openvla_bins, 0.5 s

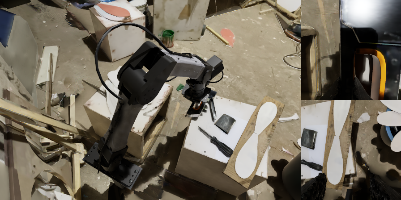R 437 59 479, 15 23 96, 86 44 -24, 49. L 195 2 841, 14 42 90, 87 37 -31, 12. Camera 704, 0 -58 -81

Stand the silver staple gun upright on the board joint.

115 112 166 135 96 162 129 135 135 119 103 160 123 0
